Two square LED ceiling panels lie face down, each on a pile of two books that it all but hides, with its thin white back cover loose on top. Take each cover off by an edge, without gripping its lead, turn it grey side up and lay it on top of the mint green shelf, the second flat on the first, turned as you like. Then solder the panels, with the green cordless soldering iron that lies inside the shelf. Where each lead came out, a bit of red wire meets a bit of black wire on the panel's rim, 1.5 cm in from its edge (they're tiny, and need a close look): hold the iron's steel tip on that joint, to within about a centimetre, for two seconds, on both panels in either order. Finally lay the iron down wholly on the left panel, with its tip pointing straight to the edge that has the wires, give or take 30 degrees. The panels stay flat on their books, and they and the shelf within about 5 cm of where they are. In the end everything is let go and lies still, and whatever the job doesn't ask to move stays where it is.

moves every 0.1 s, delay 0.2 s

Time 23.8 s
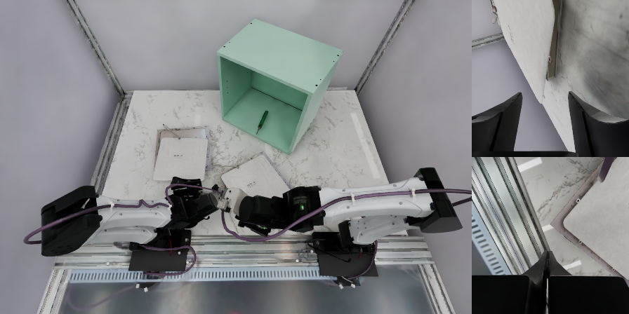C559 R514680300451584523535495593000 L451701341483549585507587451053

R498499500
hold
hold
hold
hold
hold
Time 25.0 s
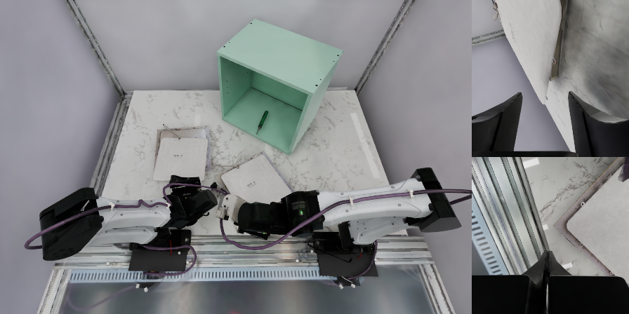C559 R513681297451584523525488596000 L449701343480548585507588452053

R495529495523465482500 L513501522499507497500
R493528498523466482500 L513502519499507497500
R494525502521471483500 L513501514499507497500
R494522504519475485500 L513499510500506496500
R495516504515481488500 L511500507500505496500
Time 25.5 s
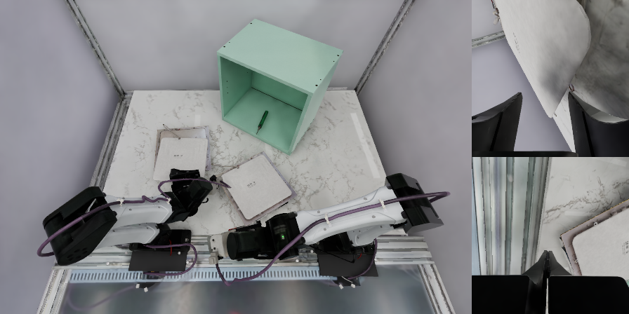C559 R510691293459587525481465592000 L449701350480549585506587451053

R494510504512486492500 L510500505500505496500
R496504503508491495500 L509503502499504497482
R498501502505494497500 L508506500499504497482
R499500501503496498500 L507508499499503497470
R500501500502498498500 L508509498499503497482
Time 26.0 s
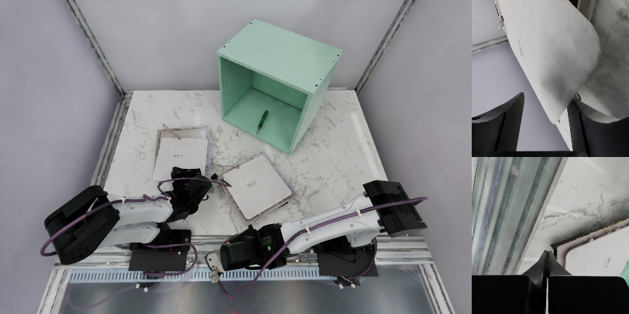C559 R508696294464588530460456580000 L450701351482549585506587451042

L510507499500503496470
L510506499501503495481
R502502499 L509505499501502494486
R503502500 L509507498498503494487
R503502500 L509498499501503495487
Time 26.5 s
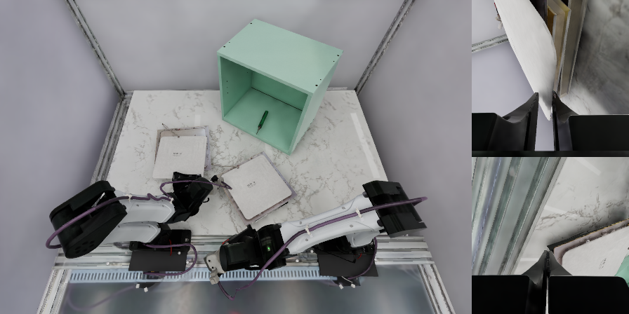C559 R507696294463588531458454578000 L449702351480547586503588453014

R503501501 L508488500505503496487
R503501501 L508477502509503496490
R503501501 L506471503510504498488
R503501500 L504468505510504501491
R502500500 L503466506510504504493
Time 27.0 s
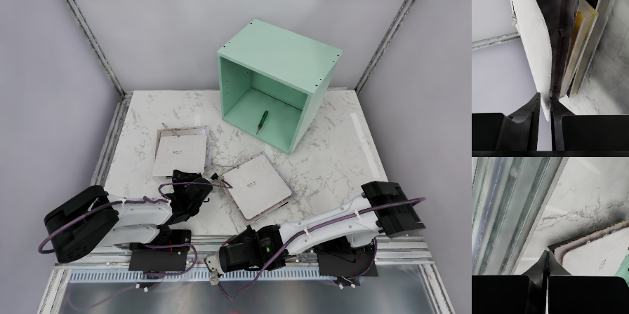C559 R507696294463588531457454578000 L450696352481539590507592462009

L503465508511504505495
L504462509512504505500
L504465509512503504500
L503466508512502501500
L502474506509501500497
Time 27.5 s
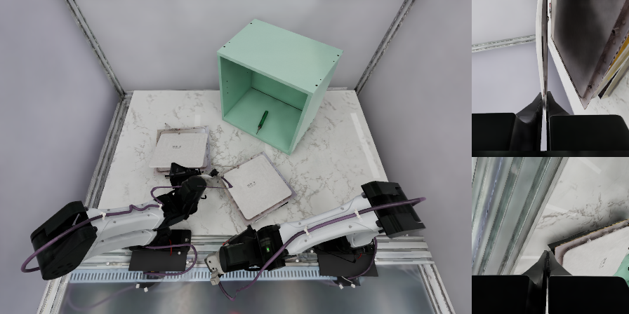C559 R508696294464588532457455578000 L451685354483526595501596473004

L501482504507500498497
L501487503505500498497
L501490503504500497497
L501492502503500497497
L502492502503500497497
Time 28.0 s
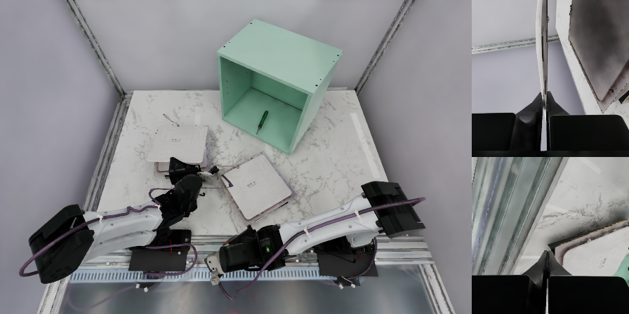C559 R508696294464588532457455578000 L451679355483520597498598480004

L502493502503501497497
L502494502503501497497
L502495501502500498497
L502498501
hold
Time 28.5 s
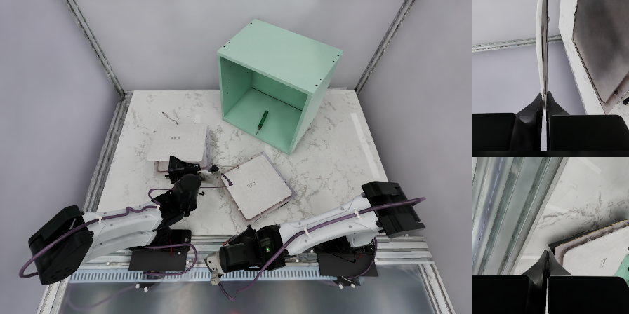C559 R508696294464588532457455578000 L451677356483517597500598482004

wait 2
L502497501501502494497
L502494503502503487497
L504490505503506476497
L506487507504509467497
L512482506504515461497
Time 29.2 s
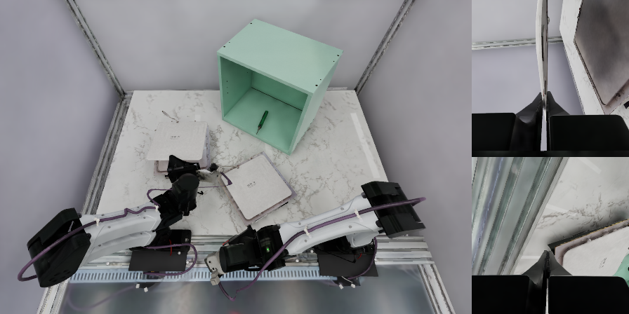C559 R508696294464588532457455578000 L451676356485516598506599485004

L519479504504520458497
L525473498504525458497
L531470492503529458497
L536463483502532459497
L538457475501534459497
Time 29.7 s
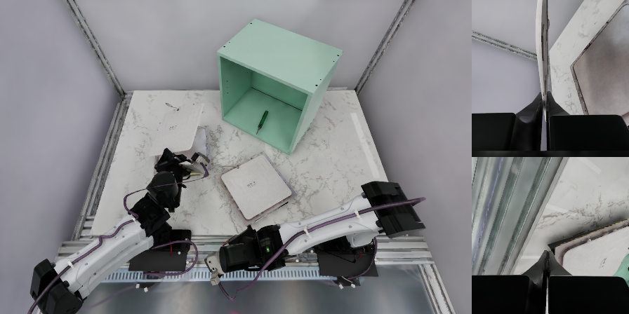C559 R508696294464588532457455578000 L450664356502505600551586495004

L538445468500534458497
L537436464499533457497
L537429470496529456497
L538424477493526454497
L544426494489522453497
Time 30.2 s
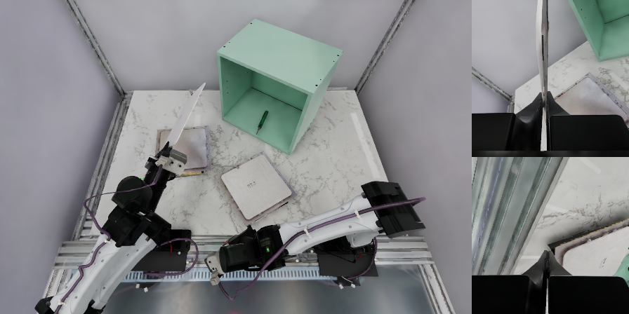C559 R508696294464588532457455578000 L457642348530487594583552481004

L550429508486520452497
L555435523484516451497
L556434530485513449497
L558436536486512448497
L561438538487513447497
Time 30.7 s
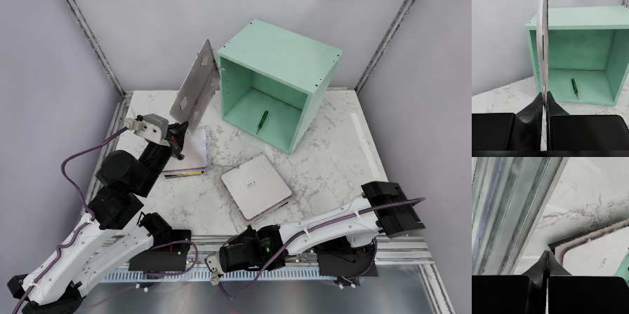C559 R508696294464588532457455578000 L474618349543483589590502457004

L562445541486515447497
L564451542486517447497
L561461545483519448497
L559469547481522450497
L552474546479525453497
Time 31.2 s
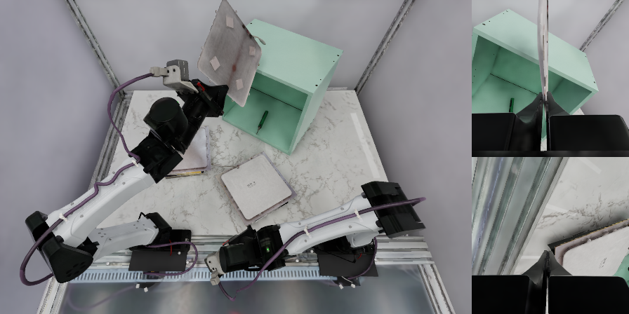C559 R508696294464588532457455578000 L499608371542485590573447457004

L549480544476527456497
L542489537472528462497
L537496531469528466497
L529499519468527474497
L524503510468525480497
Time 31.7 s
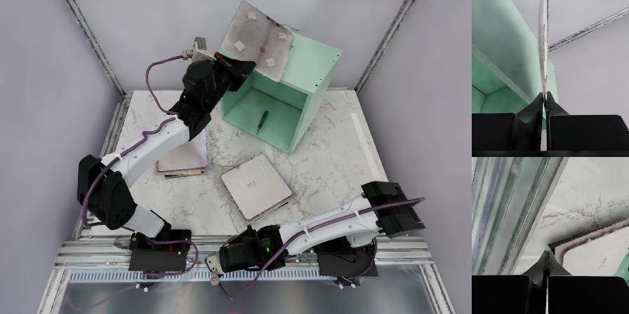C559 R508696294464588532457455578000 L516611395551492585532409472004

L519505500472521486497
L515506494477517490497
L511510490484513494497
L507514490490510496497
L504513491495507497497
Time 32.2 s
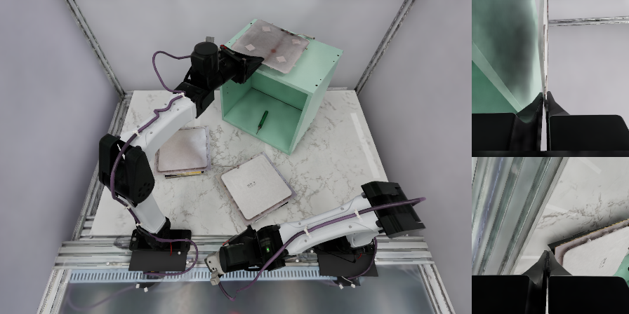C559 R508696294464588532457455578000 L523616403566507575510400501004

L503515493497505497497
L502511494499505497497
L502507493499504498497
L502505493498504499497
L502505493498504500497
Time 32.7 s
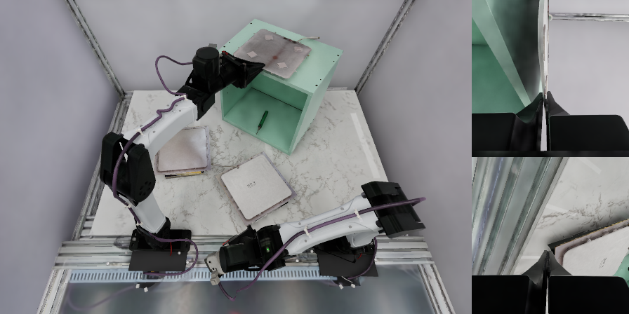C559 R508696294464588532457455578000 L524620402569508572507400504004

L502504493497504500497
L502504493497504500497
L501504493497504500497
L501504494498503500497
L500504496498502500497
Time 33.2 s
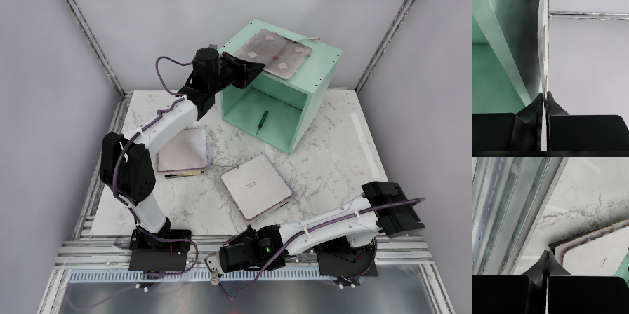C559 R508696294464588532457455578000 L524620402570508571506400505004

L500502497
L499500497
L499500498
hold
hold
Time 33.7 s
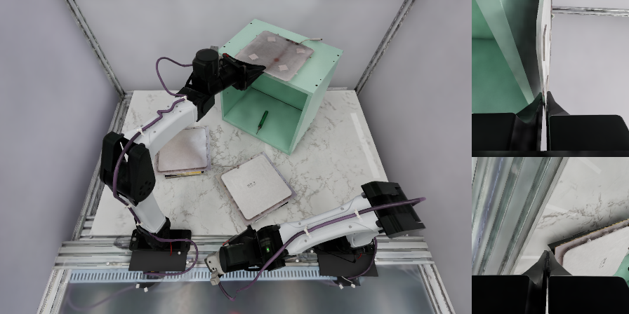C559 R508696294464588532457455578000 L524621401572508569506400506004

hold
hold
hold
hold
hold
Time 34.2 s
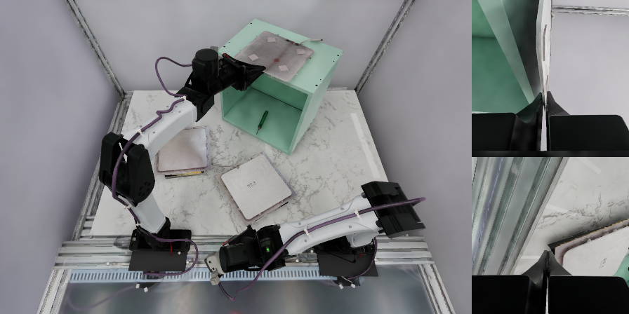C559 R508696294464588532457455578000 L524621400572509569506400506004

L500502501500500500514
L500504501500500500512
L500506501500500500524
L500502502502500499514
L500499502503500499524
L500498502504500498515
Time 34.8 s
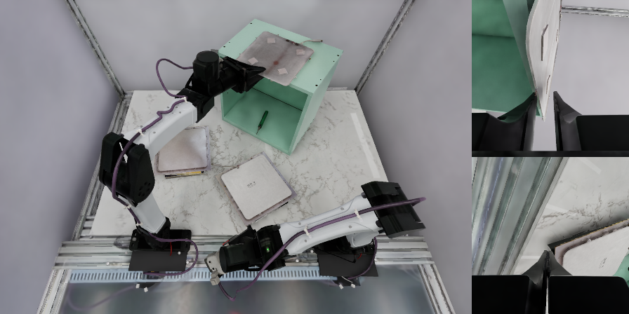C559 R508696294464588532457455578000 L524624400572512569508401509023

L496495497504500498511
L492493492505500498500
L484487482506500497500
L477480474507500496500
L481482475512502502500
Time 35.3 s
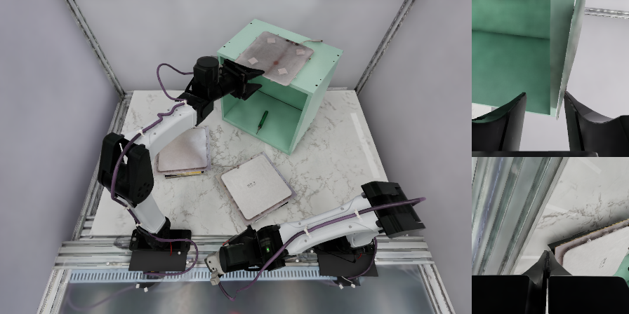C559 R508696294464588532457455578000 L522629399571516568510401513043

L488484481518505506500
L501502482524509516500
L509525480527513524500
L519544472531516530489
L529551465534518533489
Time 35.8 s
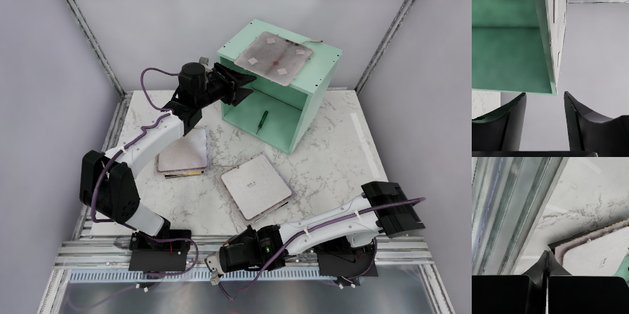C559 R508696294464588532457455578000 L516628389573514567517401502043

L537553458536520534484
L540551459539520534491
L537549464541518533485
L535551468541516533491
L532554473541515532487
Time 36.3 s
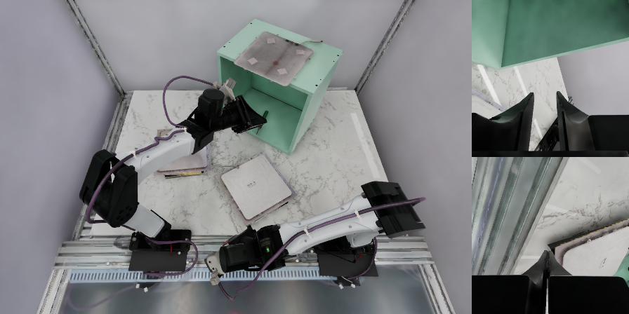C559 R508696294464588532457455578000 L527653372581528551549420466024

L530559476540515532493
L525562483537515531494
L522561487535515529500
L517549494531513524500
L515539498528512519500
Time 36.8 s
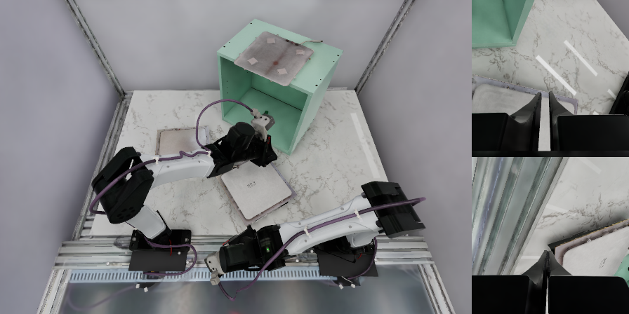C559 R508696294464588532457455578000 L539676353580543542558463427007

L512525502522509513500
L510516504518507508500
L509507506513504504500
L508503507510502501500
L508501507507500500500
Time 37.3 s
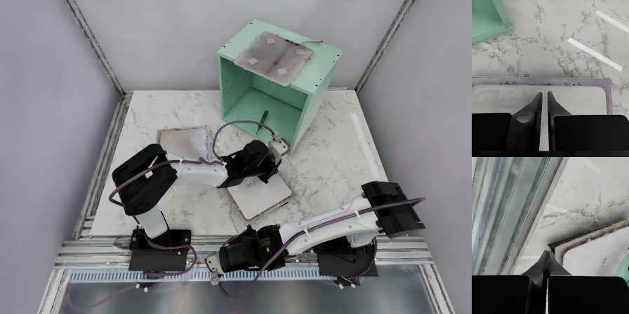C559 R508696294464588532457455578000 L541690349576551540550494414006

L508501506506500499500
L508501505505500499500
L508502505504500499500
L507501504503499499500
L506498503503499498500
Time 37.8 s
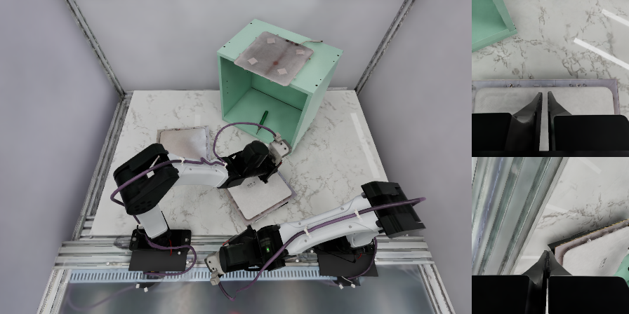C559 R508696294464588532457455578000 L541691350576550542549499413006

L505494502502500498500
L503494502
L501497501
L501498500
L501498500
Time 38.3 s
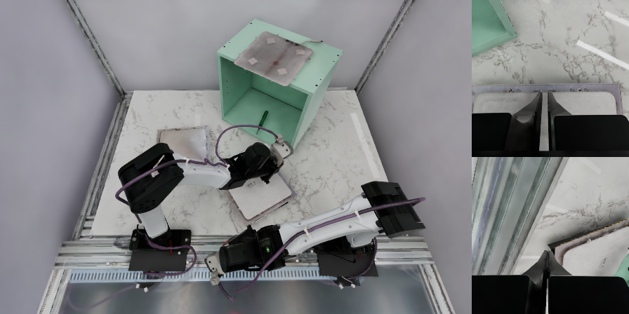C559 R508696294464588532457455578000 L543691351576549543549501413006

L501498500
L501498500
L502498499
L501498500
L501498500
L501498501
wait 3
L499502499
L499502499
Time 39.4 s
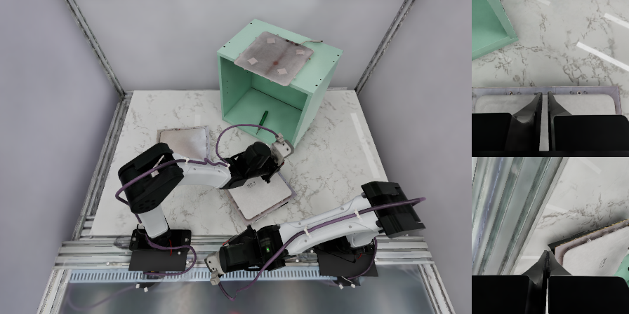C559 R508696294464588532457455578000 L544691351576548543549501413006

L499502499
R497508507 L504503502
R493516513 L510503506
R490522518 L514508509
R491526521 L514514509
R498524518 L508519506499499501500
R504521513499497498500 L506518505
R508517509498496499500 L504513504
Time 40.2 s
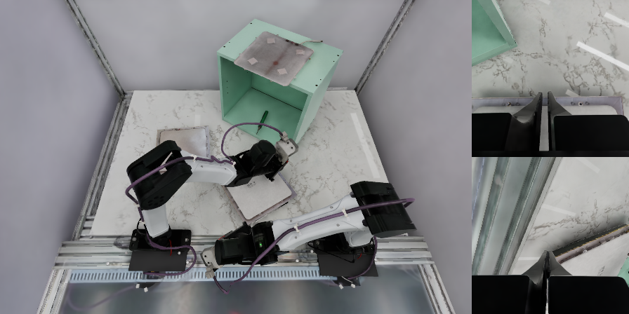C559 R504700298464587533459453578000 L547693353576550543549501413006

R509515508498496499500 L503509504502499496500
R508511506498497499500 L499507501502499496500
R505506503498498499500 L494508499502499497500
R503503501 L488510494
R505502501 L484510492
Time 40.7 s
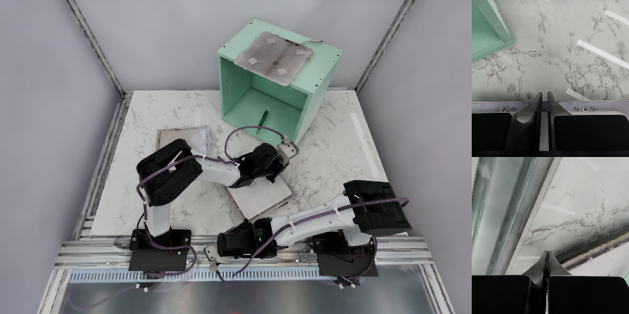C559 R506705302465588533457454578000 L548697354576549543549501413006

R506502502 L481506491
R506503502 L476506488
R506502502 L474507483
R506503502 L475507481
R507503502 L476508479498499502500
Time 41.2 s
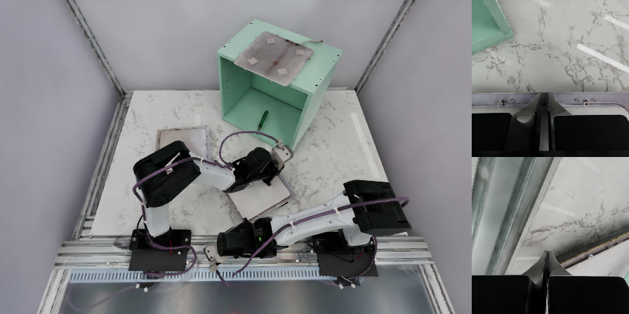C559 R505705302464588532457454578000 L545698352577546544549501413006

R507503502 L475510478498499503500
R507501502 L476510478498499503500
R506500502 L476509479498498503500
R505499502 L476509479498498502500
R504499501 L475509479498497502500
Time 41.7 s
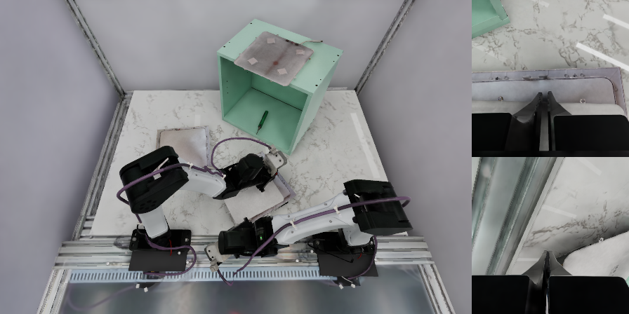C559 R506706302464588531456455578000 L539698346578546543548501412006

R501500500 L480501485497497502500
R500500499 L486492492497497502500
L490484497497497502500
L492477499498497501500
L492475499499497500500
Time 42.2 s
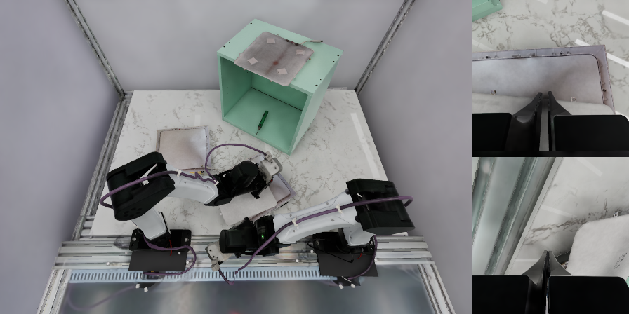C559 R506706302464588530456455578000 L535697340577548542547502412006

L490477497
L489487497
L491495498498497501500
R498499499 L494500499498497501500
R497499500 L496500500
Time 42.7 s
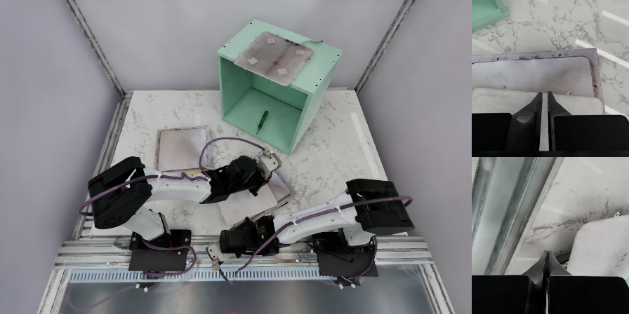C559 R507706302464589530456456578000 L533689339577547542548502412006

R497499500 L497498500
R496499501 L498497501
R496499500 L499496501
R497500500 L500496501
R498501500 L500497501
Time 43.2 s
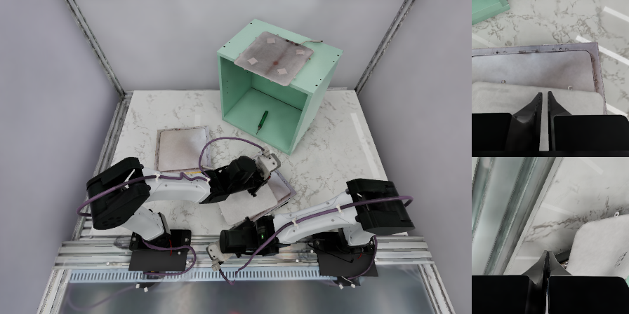C559 R507706302465589530456456578000 L531690339575550543549501413006

hold
hold
hold
hold
hold
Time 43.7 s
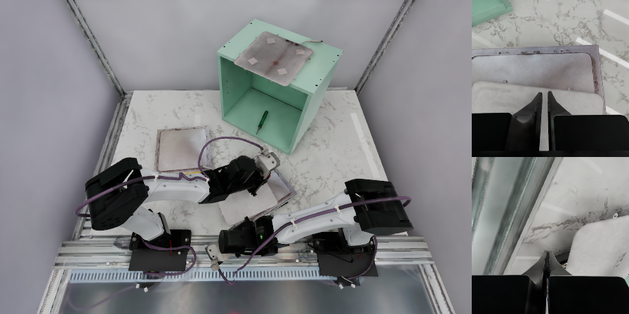C559 R507706302465589531456456578000 L531689339575549544550500413006

R501491491 L491494497497502497500
R503482482 L481487494493503494500
R507475476499502504500 L462482492487504491500
R511470474497505507500 L444486492481504489500
R523460481495510515500 L429497490475504489500
R533452487493515522500 L424506485470505489500
R547452504491518525500 L424514477467504487511
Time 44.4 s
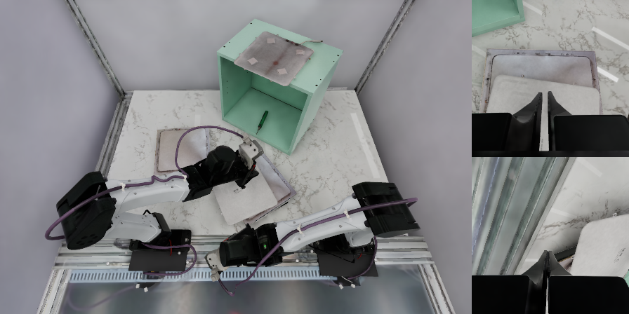C559 R507700295462587530458455579000 L520677342581540544552488415006

R559459519490520523500 L427517469464503485511
R565473539488523519500 L439522459462502483517
R569484553486526515500 L451521453460500481510
R571496559485527511500 L471526447457499482516
R572504553483525509500 L484530446455498483510
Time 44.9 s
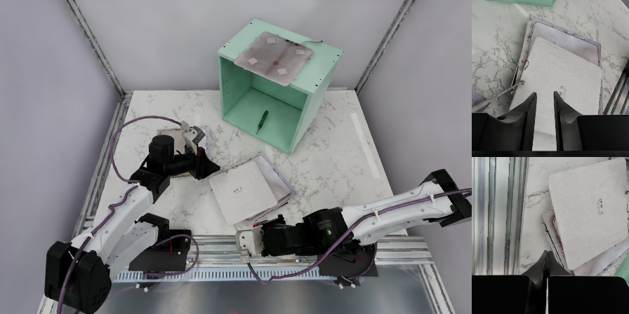C559 R523680300440573531493456590000 L487674345582535546558457431022

R567508540484521509500 L500538446451498486519
R562510530485517509500 L507545447448496488513
R553507519488514510500 L511547454448494489513
R546504514491512512500 L513547461451493490505
R537502508494510512500 L511539472458493491500
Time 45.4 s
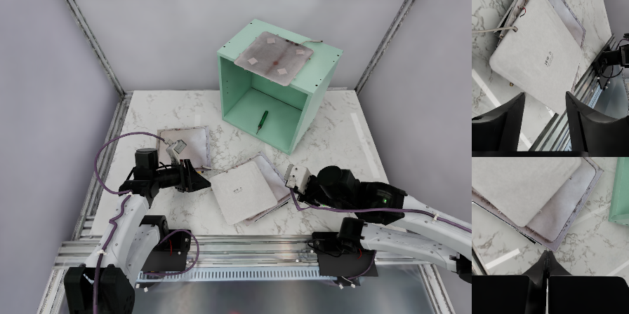C559 R552673325442565550545474586000 L480683332583541538555425463047

R532498505497510513500 L509532482465492492500
R522496502500507511500 L505522491476492495500
R516495501502505510500 L503517495483494496500
R507495499502501508500 L502511495489496497500
R503495498502499506500 L502509494492498498500
